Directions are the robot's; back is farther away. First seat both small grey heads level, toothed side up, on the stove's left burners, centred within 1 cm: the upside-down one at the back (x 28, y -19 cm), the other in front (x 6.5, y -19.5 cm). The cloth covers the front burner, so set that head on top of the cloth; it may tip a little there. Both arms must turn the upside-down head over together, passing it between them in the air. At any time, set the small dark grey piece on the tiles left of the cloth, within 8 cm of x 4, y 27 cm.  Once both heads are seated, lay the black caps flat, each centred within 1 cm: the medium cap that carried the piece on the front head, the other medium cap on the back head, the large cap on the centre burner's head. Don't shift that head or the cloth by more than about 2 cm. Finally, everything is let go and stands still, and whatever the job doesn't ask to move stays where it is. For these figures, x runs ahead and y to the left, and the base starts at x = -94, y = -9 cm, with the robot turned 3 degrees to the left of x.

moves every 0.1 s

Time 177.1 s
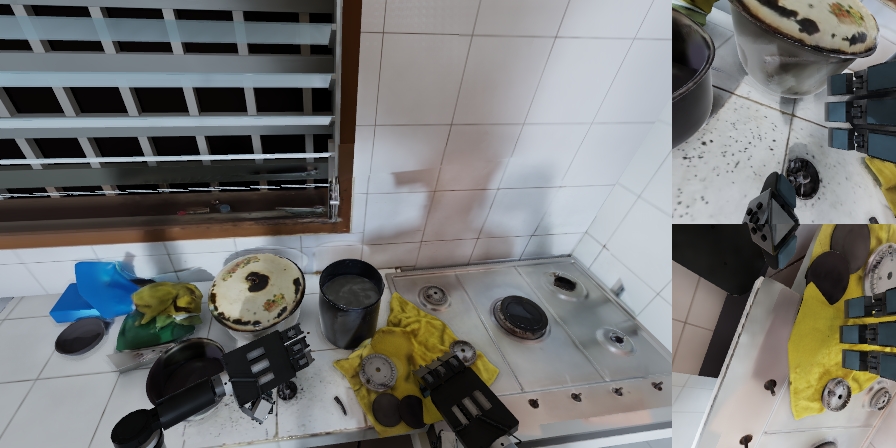C537 R560694323519598501478505403087e633635219 L467690345470589534537478590067e414644237 E500537

R505500506497501500500
R509501507497500499500
R509501508497500499500
R508501507497501500500
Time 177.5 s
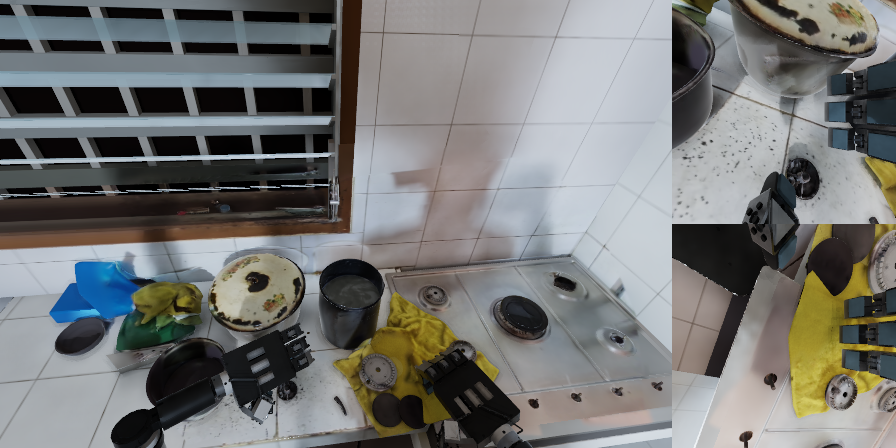C537 R563694326520598495477500403087e633635220 L467690345470589534537478590067e414644237 E500537

R507501506
R506501506498500499500
R506501505
R505501504498501500500
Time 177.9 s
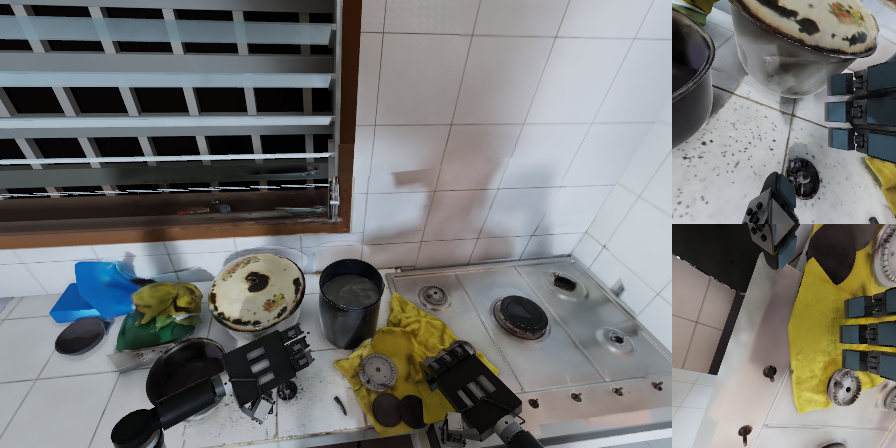C537 R566695328521598492476498403087e634636221 L467690345470589534537478590067e414644237 E500537

R505501504
R504501503
R501503501
R500504500
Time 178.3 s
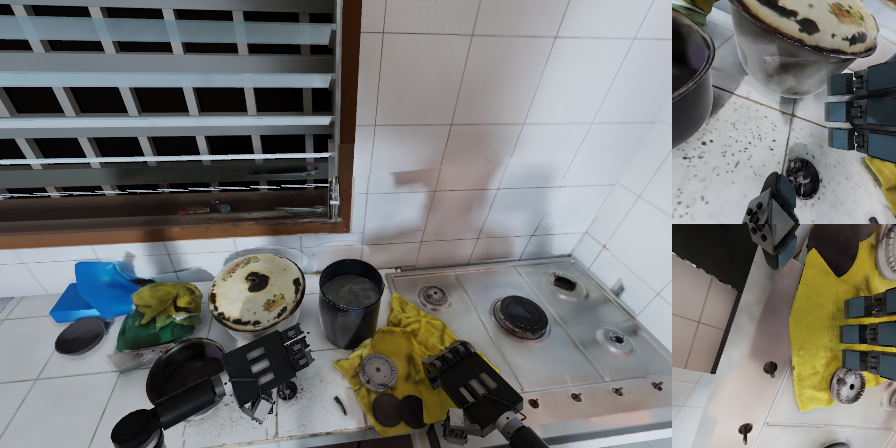C537 R568695329521597491475496403087e634636222 L467690345470589534537478590067e414644237 E500537

R500504499
R500504500
R500504500
R500503500
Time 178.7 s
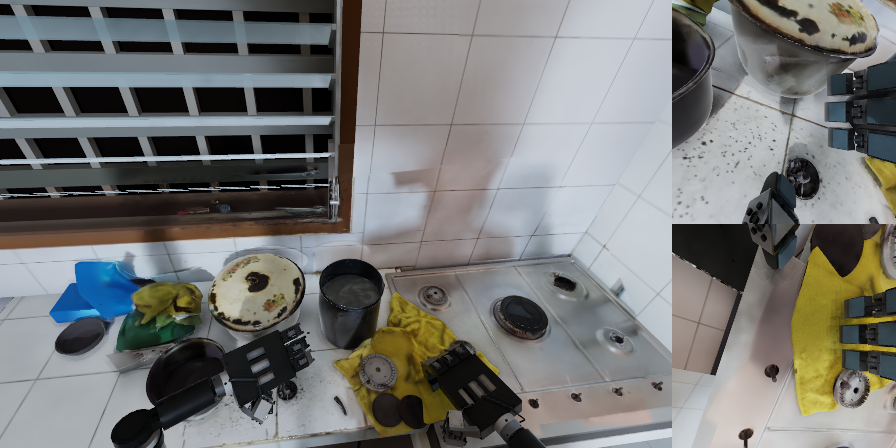C537 R567697329520597491475496403087e634636223 L467690345470589534537478590067e414644237 E500537

R500503500
R500503500
R500502500
R500502499
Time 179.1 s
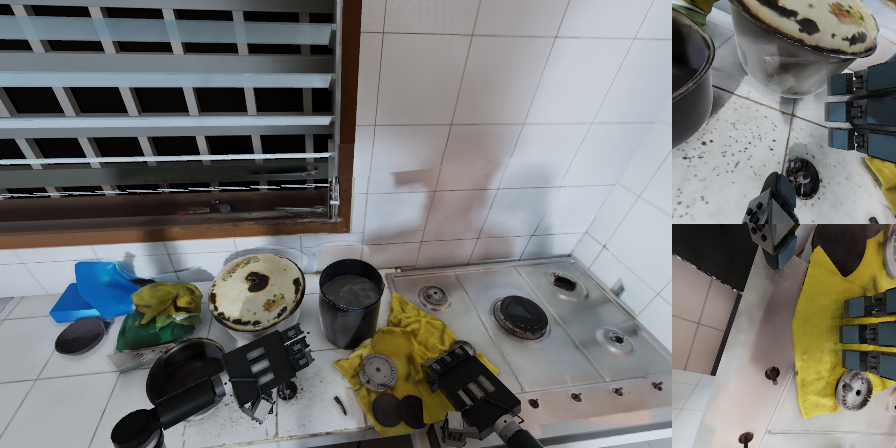C537 R567698329520598491475496403087e634637223 L467690345470589534537478590067e414644237 E500537

R500503499
hold
R501500499
R501500498
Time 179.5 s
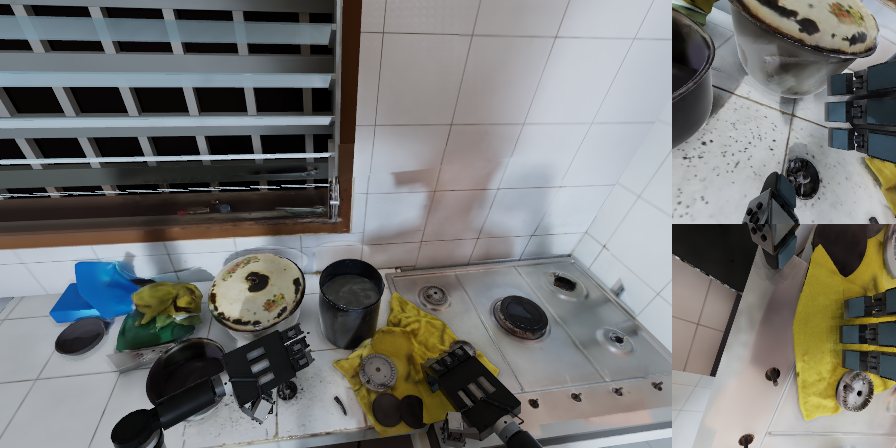C537 R567698329520598491475496403087e635637223 L467690345470589534537478590067e414644237 E500537

R501500498
R500500498
R500500498
R500500498
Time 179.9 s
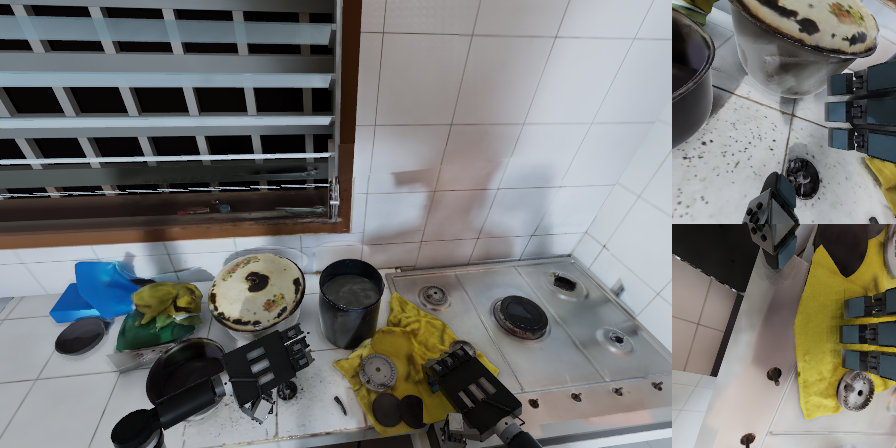C537 R567698328520598491475496403087e635636223 L467690345470589534537478590067e414644237 E500537

R501501498
R501500499
R500500499
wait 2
R500500499
R500500498
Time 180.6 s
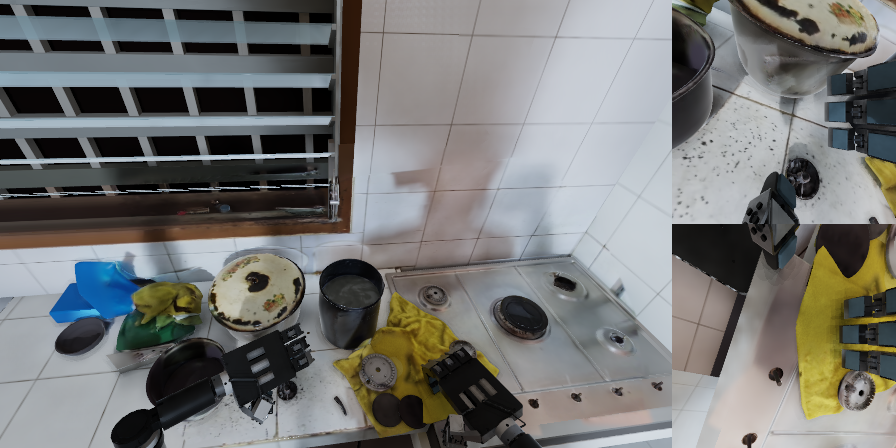C537 R568698328520598491475496403087e635636222 L467690345470589534537478590067e414644237 E500537

R500501497
R500501497
R500500497
hold
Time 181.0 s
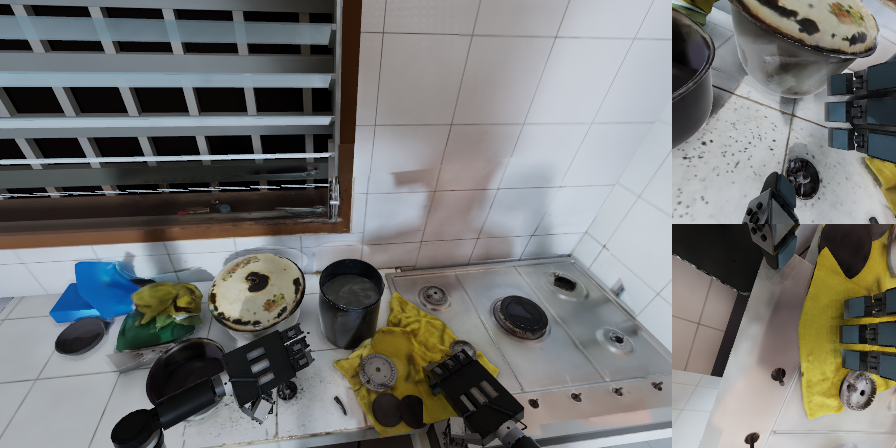C537 R568698327520598492475497403087e635636222 L467690345470589534537478590067e414644237 E500537

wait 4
R501501499
R500502499
R500503499
hold
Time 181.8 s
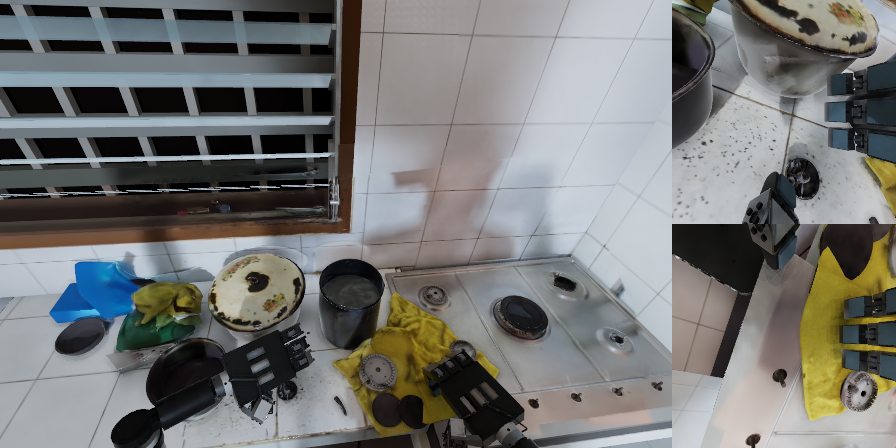C537 R568699326520598492475497403087e635635222 L467690345470589534537478590067e414644237 E500537

R500501499
R500500498
R501500498
R501500497
R500500497
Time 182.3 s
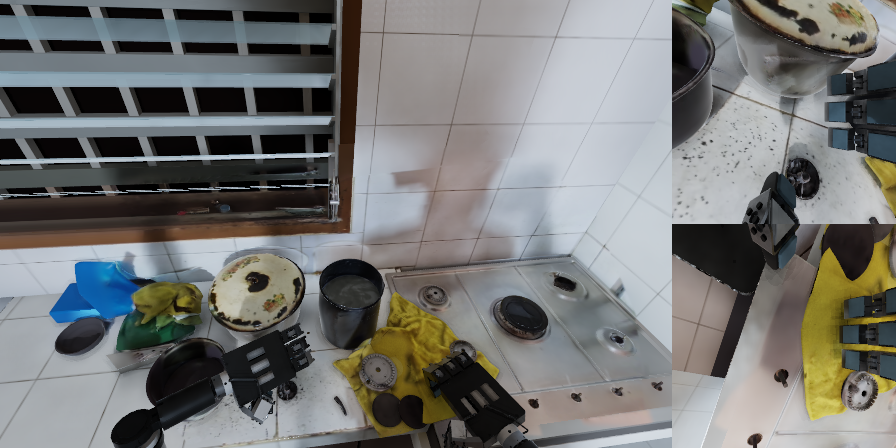C537 R568699326520598492475497403087e636635221 L467690345470589534537478590067e414644237 E500537

R500501498
hold
hold
hold
hold
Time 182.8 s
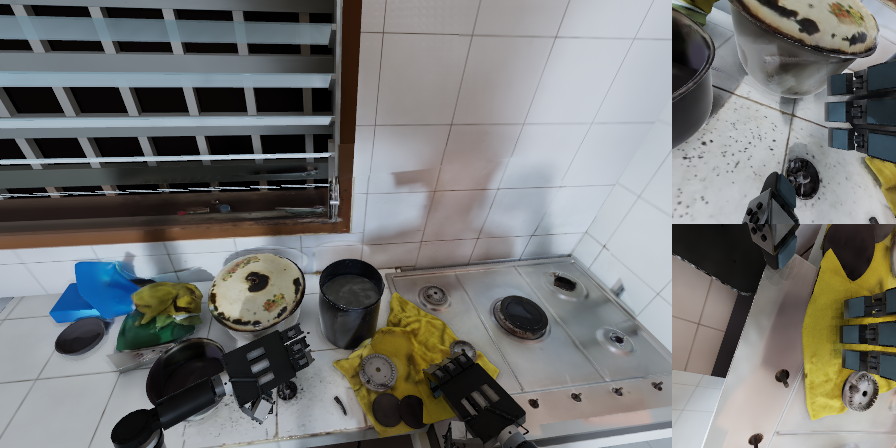C537 R568699325520598492475497403087e636635221 L467690345470589534537478590067e414644237 E500537

R500501499498500500500
R500502499
R500502499498500500500
hold
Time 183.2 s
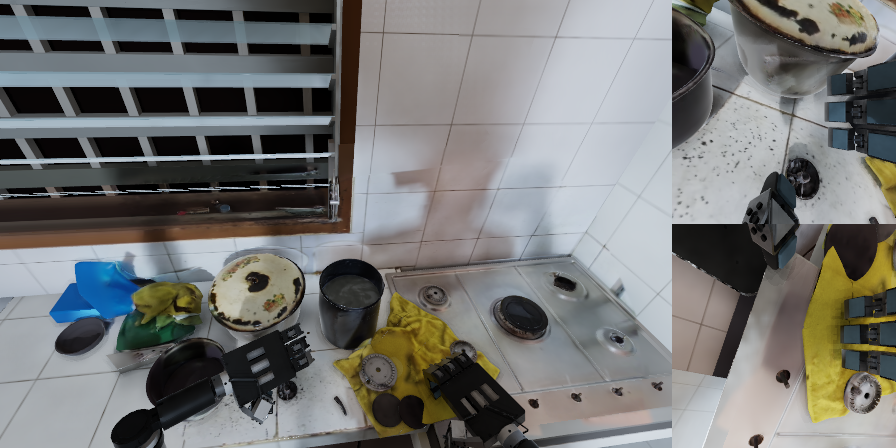C537 R568699325520597490475496403087e636635221 L467690345470589534537478590067e414644237 E500537

R500501498
R501500497
R501500497
R500501497
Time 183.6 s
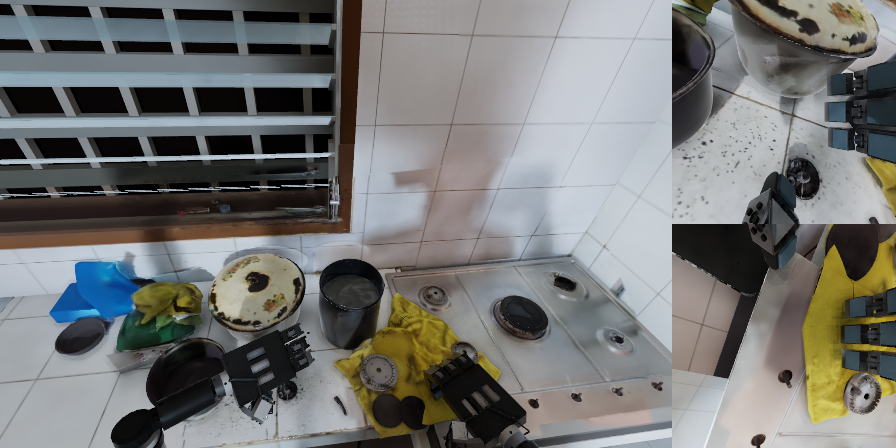C537 R568699324520597490475495403087e636635220 L467690345470589534537478590067e414644237 E500537

R500501497
hold
hold
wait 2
R500496501
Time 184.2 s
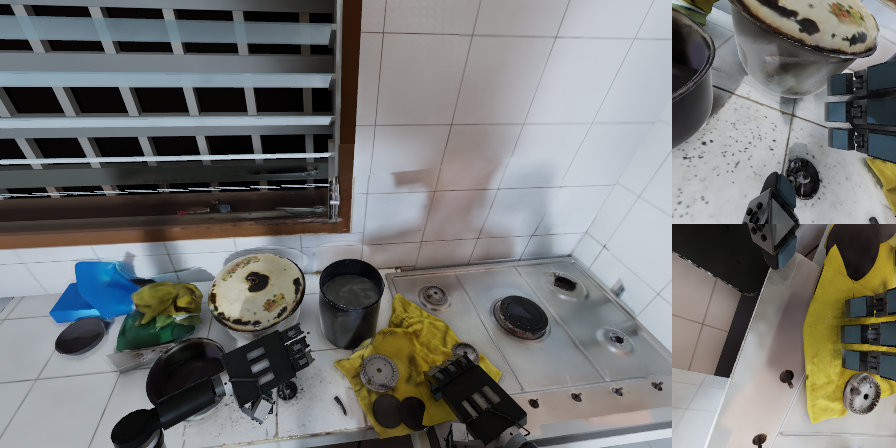C537 R568699324521597490475495403087e636634220 L467690345470589534537478590067e414644237 E500537

R500492503
R500489502
R500487501
R500486501
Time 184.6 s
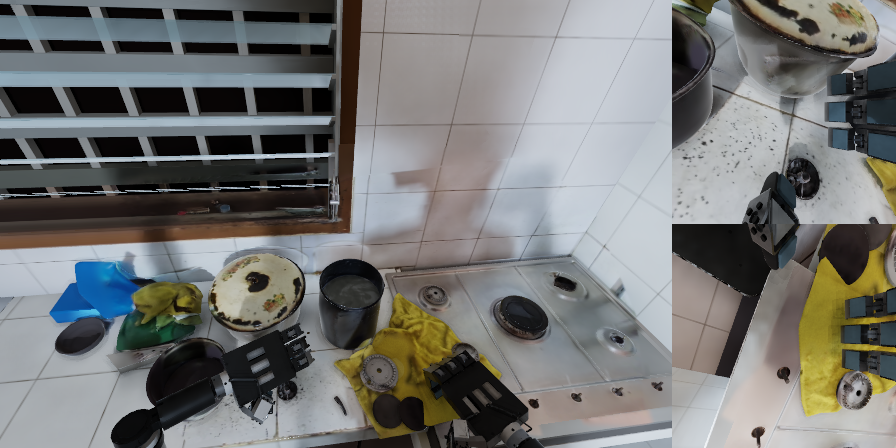C537 R568695324521597489476494403087e634634218 L467690345470589534537478590067e414644237 E500537

R500486501
R500492501
R495496503502500501500
R489497505504499502500
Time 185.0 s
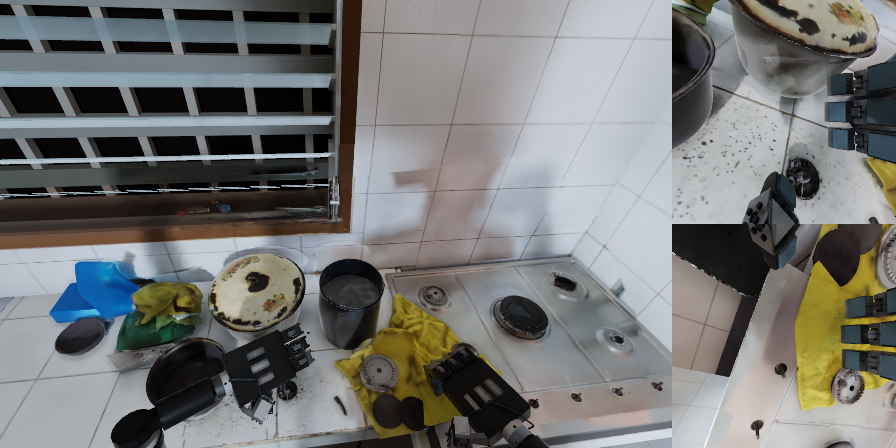C537 R566692324520598490476495403087e634634217 L467690345470589534537478590067e414644237 E500537

R488496505505498502500
R489496506505498502500
R490499505505498501500
R491501505505498501500
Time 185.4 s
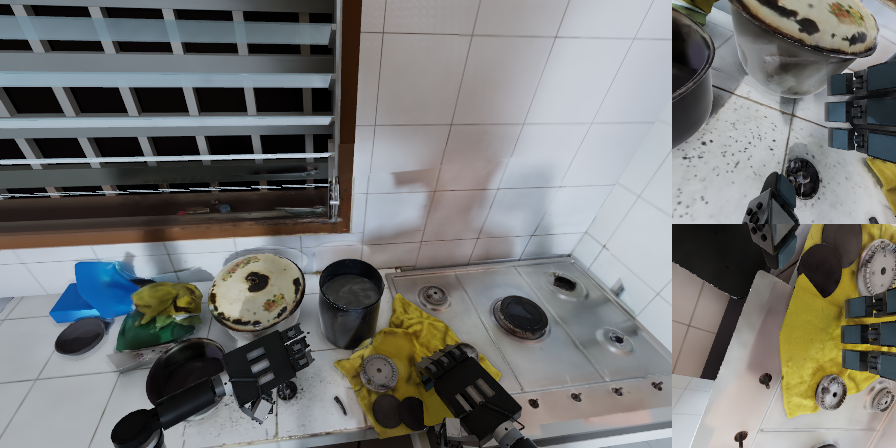C537 R561692326517599498479501402087e635635221 L467690345470589534537478590067e414644237 E500537

R492501505504499501500
R493501504503499501500
R493501503503499501500
R494501504503499501500
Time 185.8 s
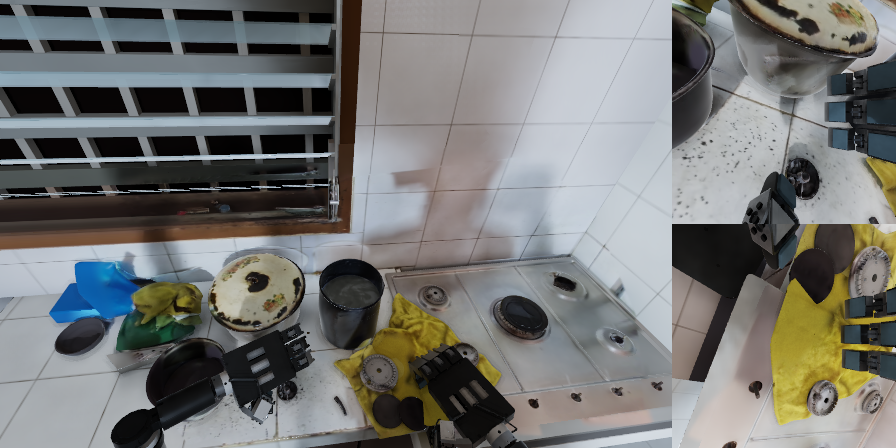C537 R558692327515599502480505402087e636637224 L467690345470589534537478590067e414644237 E500537

R496500503
R497500503502499500500
R496501503
R496501503502500501500
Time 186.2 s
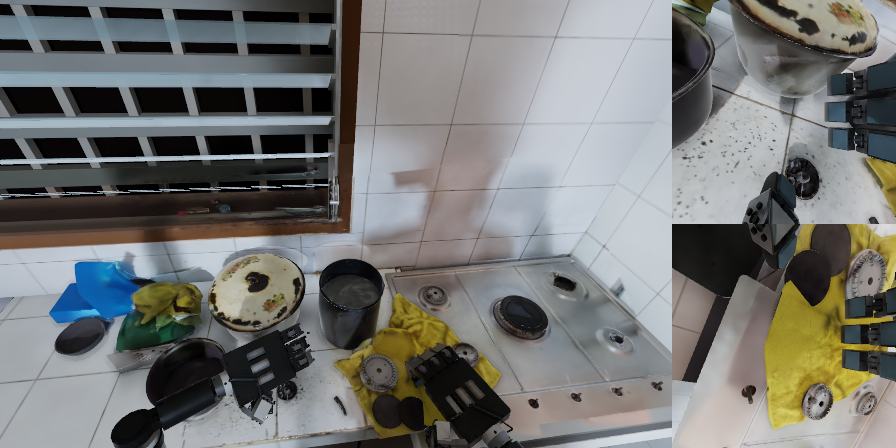C537 R556693328515599505481508402087e636638226 L467690345470589534537478590067e414644237 E500537

R496500502
R497500502502499501500
R497501502
R498501502
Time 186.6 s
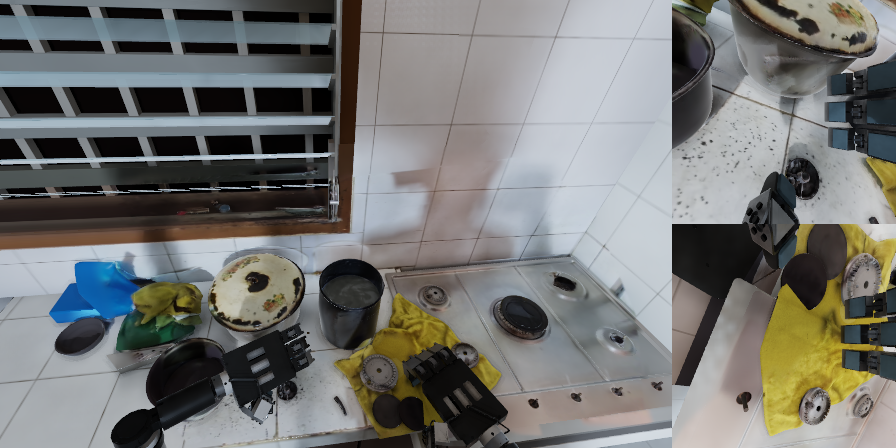C537 R555694329513599507482509402087e636638228 L467690345470589534537478590067e414644237 E500537

R498500502502500500500
R498500502
R498500502
R498500501
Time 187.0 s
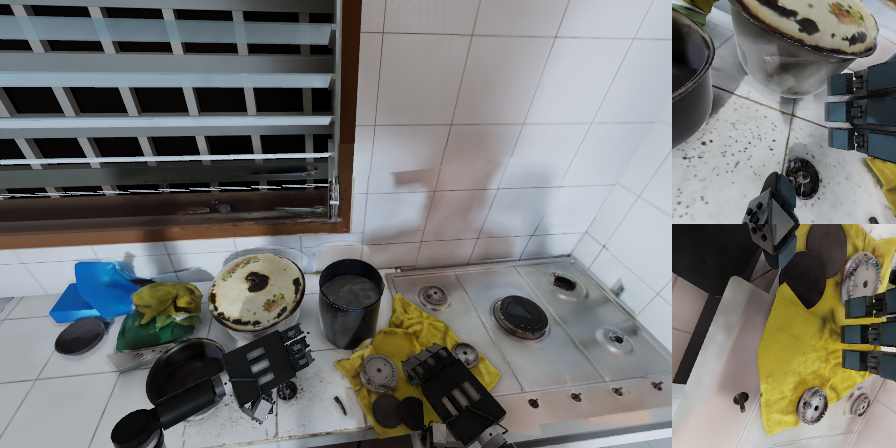C537 R555694329513599508482511402087e636639229 L467690345470589534537478590067e414644237 E500537

R498500501501499501500
R498500501
R498500502
R498500502501500500500
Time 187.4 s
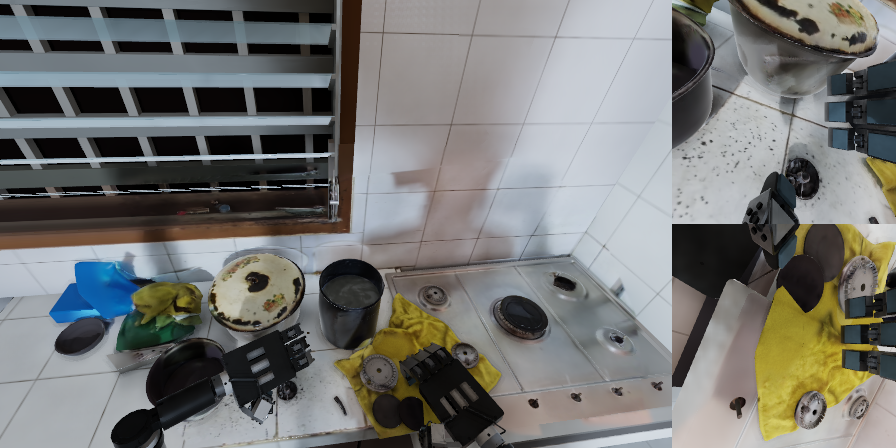C537 R553694329512599509483511402087e636639230 L467690345470589534537478590067e414644237 E500537

R498500501
R498500501501500500500
R498500502502500501500
R499500502
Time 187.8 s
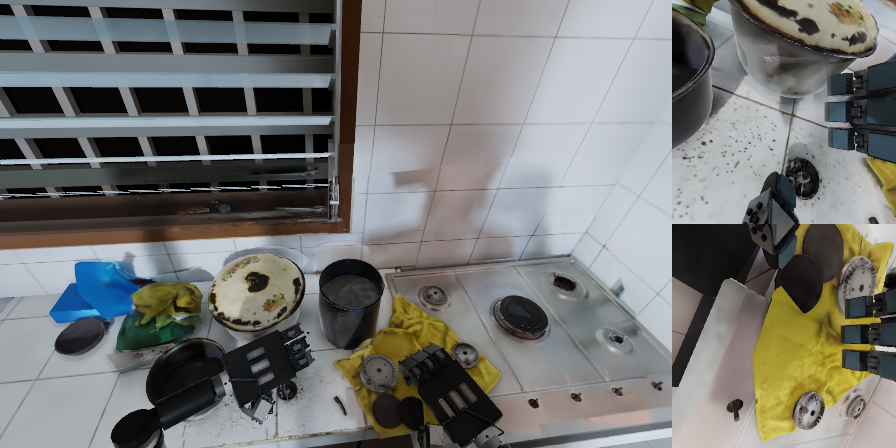C537 R553695330512599511483513402087e635640230 L467690345470589534537478590067e414644237 E500537

hold
hold
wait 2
R500503500
R500506500
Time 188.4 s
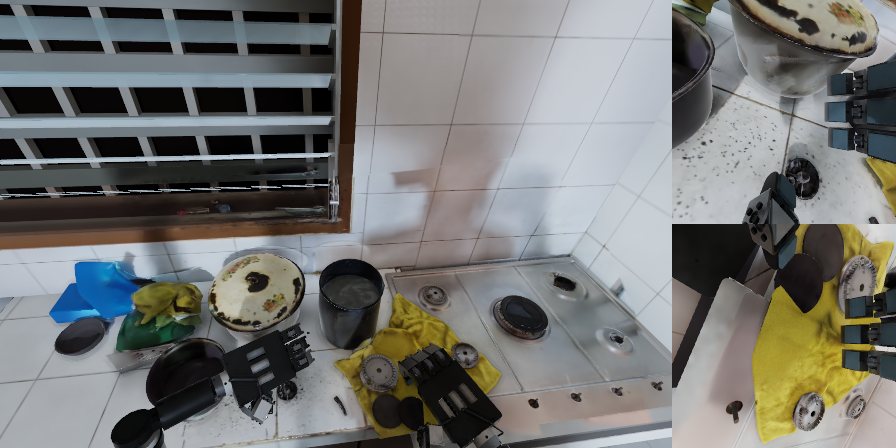C537 R553696330512599512483514402087e635640231 L467690345470589534537478590067e414644237 E500537

R501506500
R500505500
R500506500
R500505500
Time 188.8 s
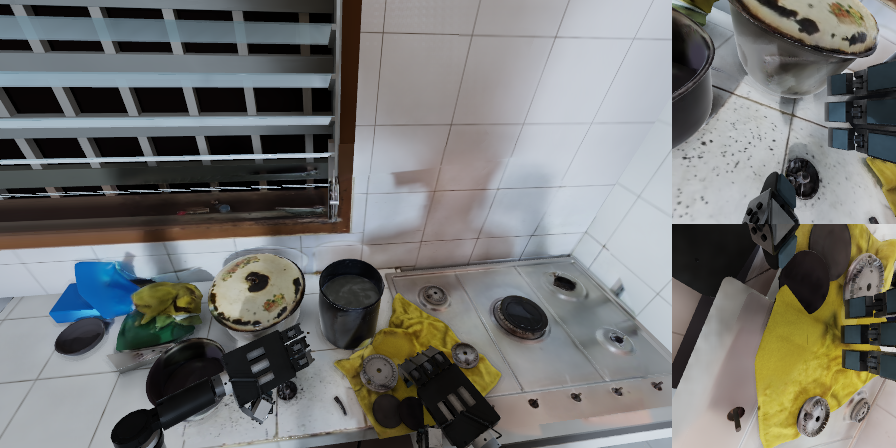C537 R553698330512599512483514402087e635640232 L467690345470589534537478590067e414644237 E500537

R500505500
R500504500
R500504500
R500503500
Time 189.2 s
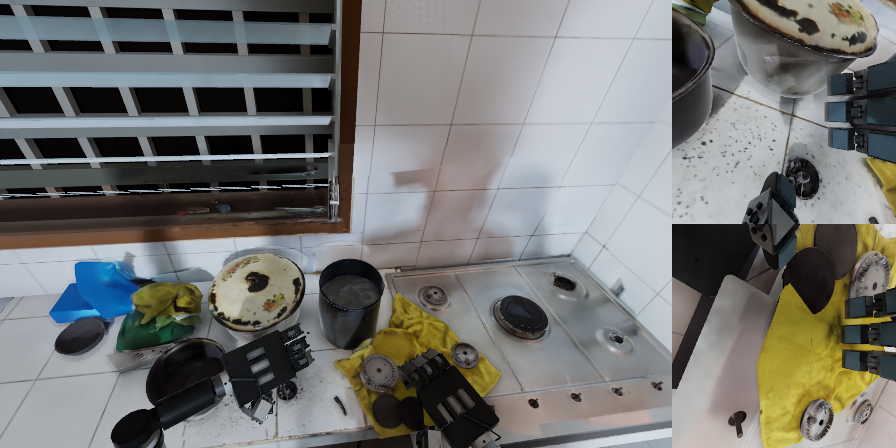C537 R553700330512599512483514402087e635641232 L467690345470589534537478590067e414644237 E500537

R500503500
R500503501
R500502500
R500502500
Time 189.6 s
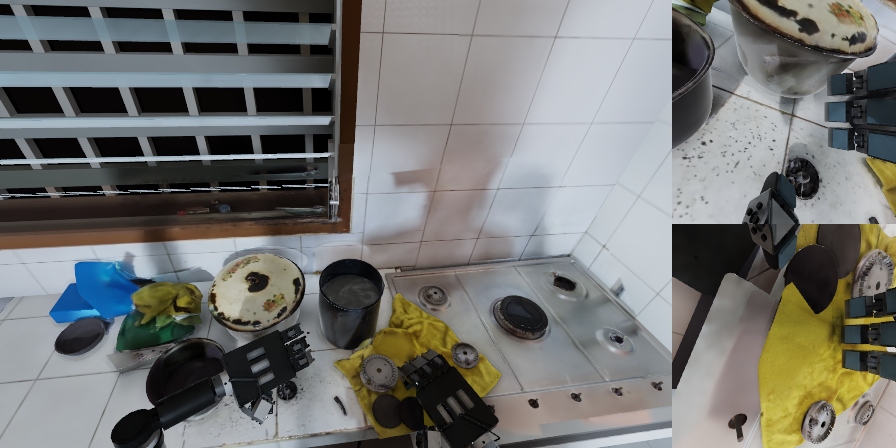C537 R553701330512599512483514402087e635641233 L467690345470589534537478590067e414644237 E500537

R500502500
R500502500
R500502500
R500503500
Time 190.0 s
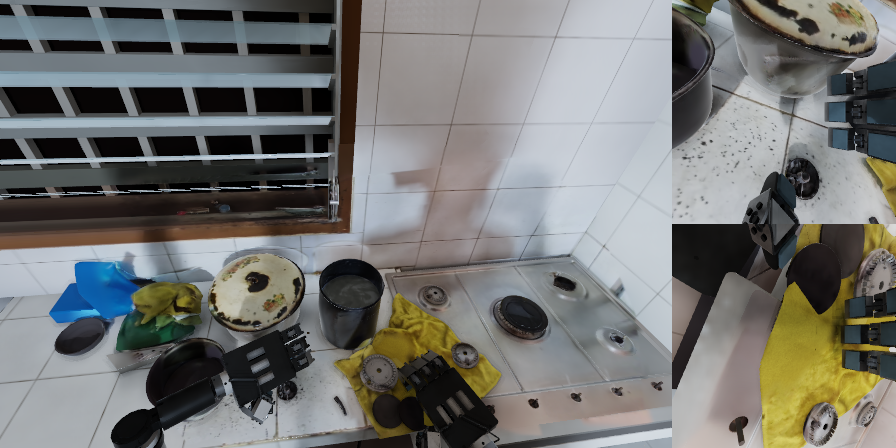C537 R553702330512599512483514402087e634641233 L467690345470589534537478590067e414644237 E500537

R500502500
R500502500
R500502501
R500502500
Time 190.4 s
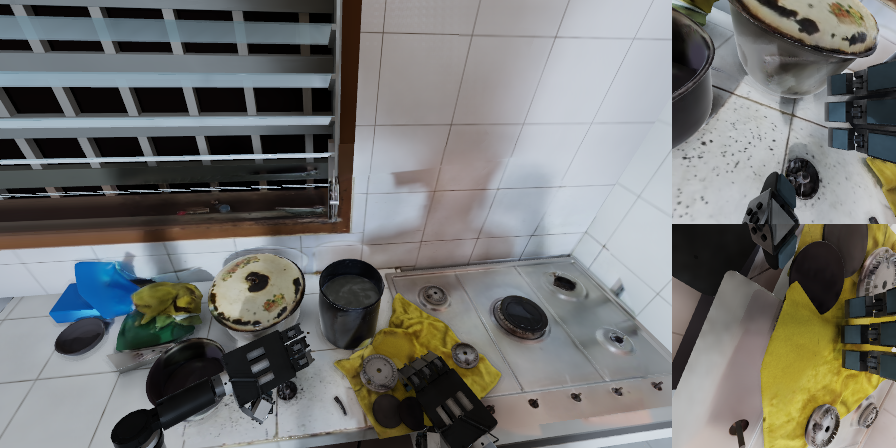C537 R553703330512599512483514402087e634641233 L467690345470589534537478590067e414644237 E500537

R500502500
hold
hold
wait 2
R500500500500500500495
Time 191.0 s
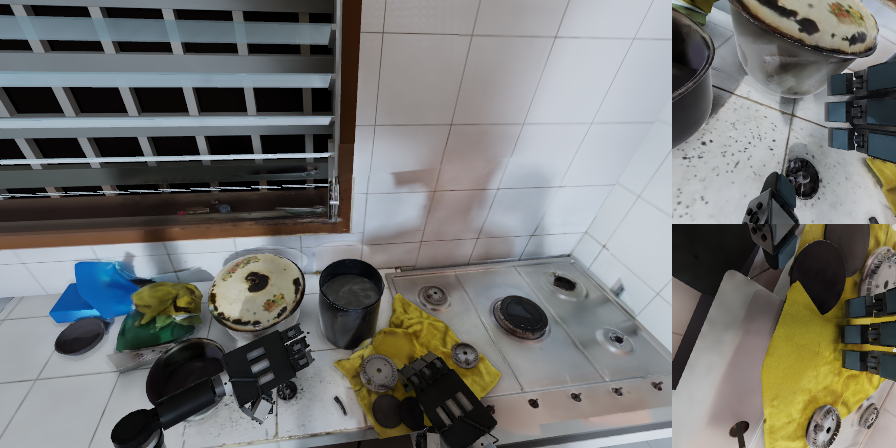C537 R553704330512599512483514402083e634641234 L467690345470589534537478590067e414644237 E500537

R500500500500500500495
R500500500500500500495
R500500500500500500495
R500500500500500500495
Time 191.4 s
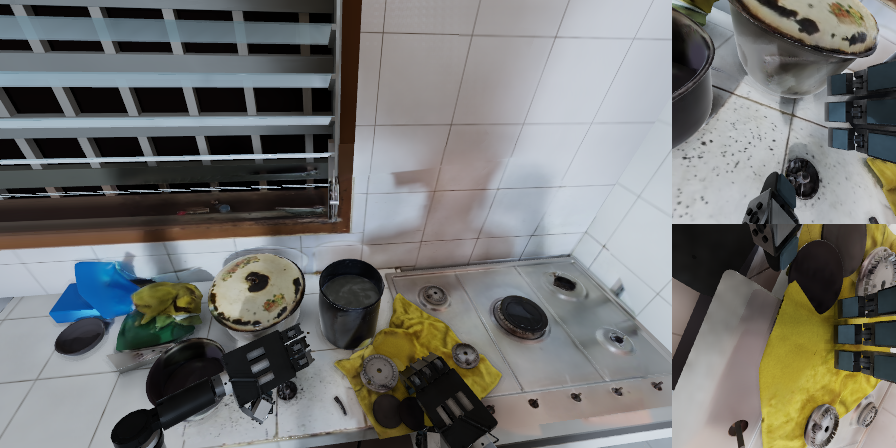C537 R553703330511599512483514403070e634642234 L467690345470589534537478590067e414644237 E500537

R500500500500500500495
hold
R500500500500500500496
hold
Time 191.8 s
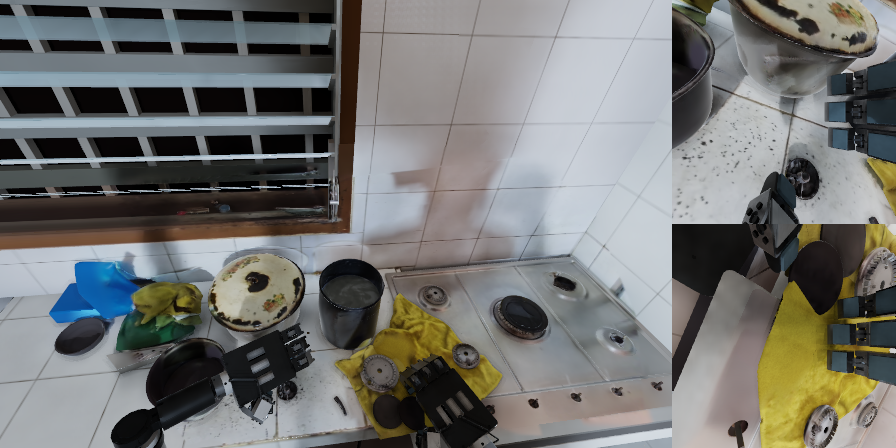C537 R553703330511599512483514403064e634642234 L467690345470589534537478590067e414644237 E500537

hold
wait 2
R500494500
R500488500
R500486499
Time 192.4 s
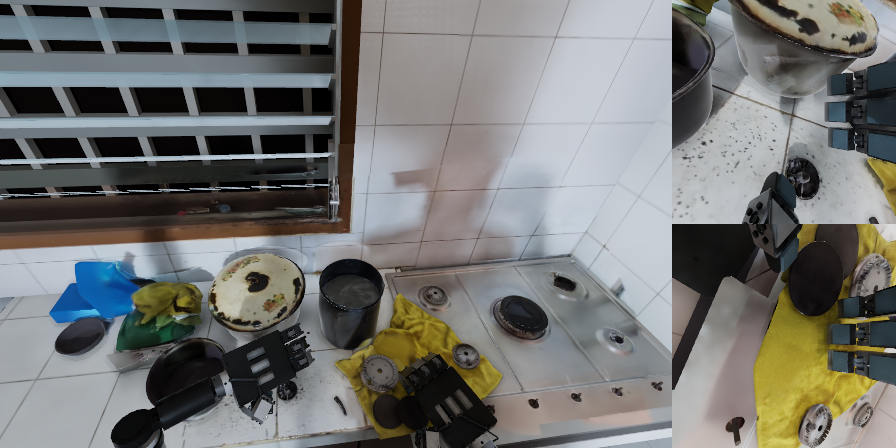C537 R552700330511599512484514402064e634641233 L467690345470589534537478590067e414644237 E500537

R500486500
R500486500
R500487500
R500487500
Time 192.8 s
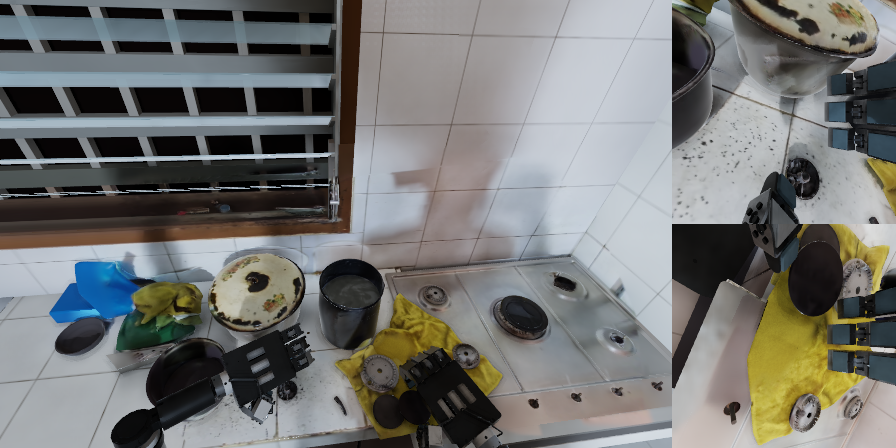C537 R552694330511599513483514402064e635640231 L467690345470589534537478590067e414644237 E500537

R500489500
R500494500
hold
hold
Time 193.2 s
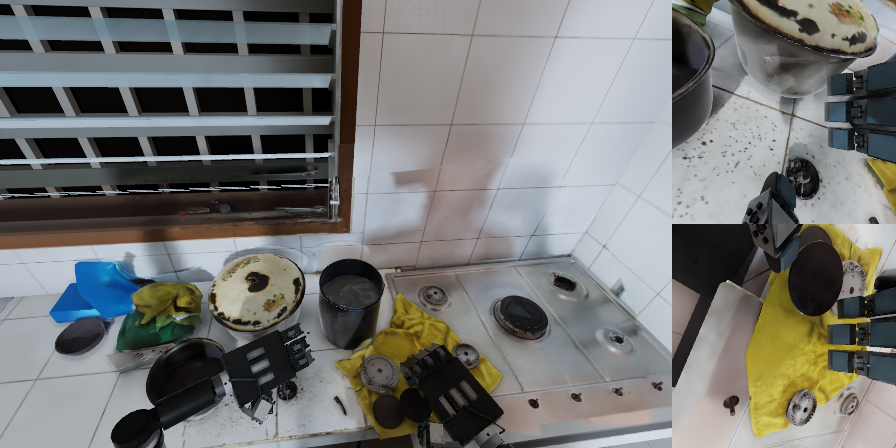C537 R552692330511599512483514402064e635640230 L467690345470589534537478590067e414644237 E500537

hold
R501500508501500499500e497502503
R506501529503503497500e489508512
R512502556505506495500e478515523
R517499578506509495500e468518535
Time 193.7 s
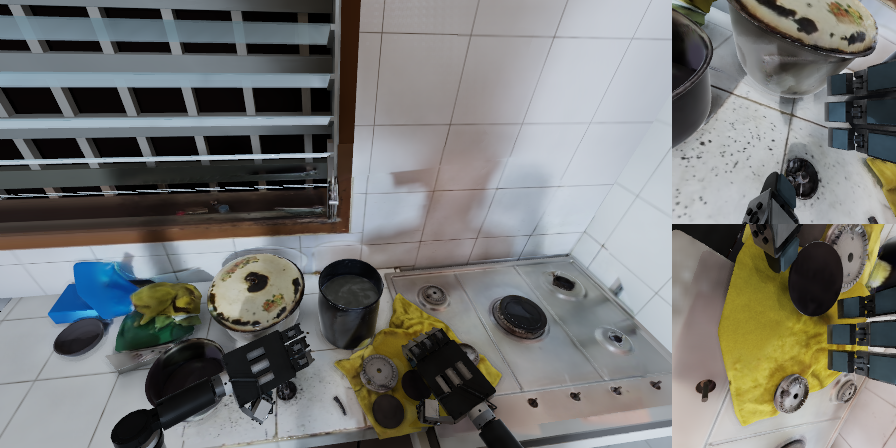C537 R556693346518597515478519404064e629643237 L467690345470589534537478590067e414644237 E500537

R523496593506511493500e461518545
R526493598504513494500e456515553
R528489597502515496500e454508558
R525487589499515499500e454501560
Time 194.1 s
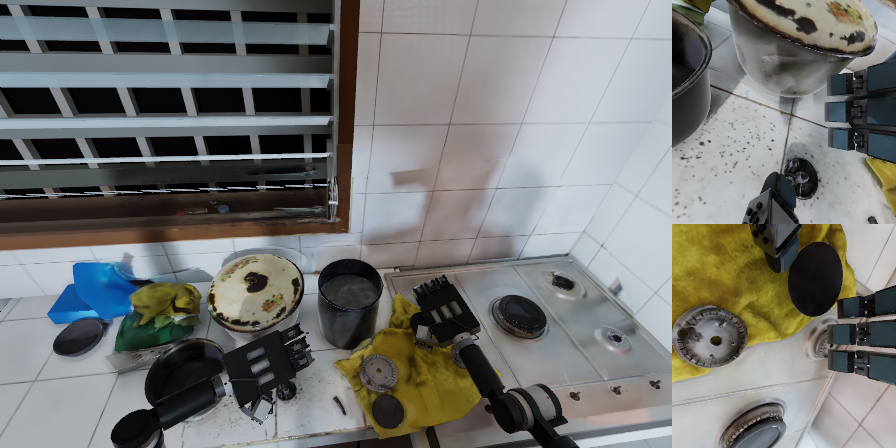C537 R568691388528595515461525411064e611648259 L467690345470589534537478590067e414644237 E500537

R519487578497513502500e456494558
R511486564496511504500e461488553
R506487550496509503500e468486545
R499490535496506503500e477487534
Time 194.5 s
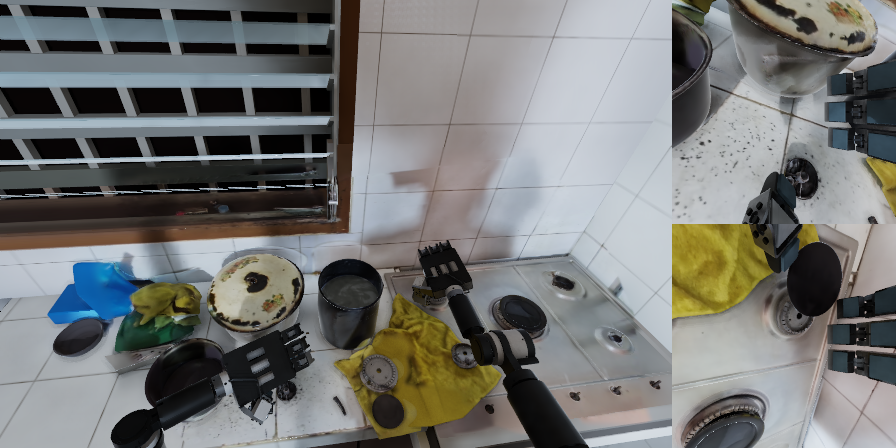C537 R573686413525597505447518417064e596645280 L467690345470589534537478590067e414644237 E500537

R498493519497503502500e487491520
R498497507e495497507
hold
hold
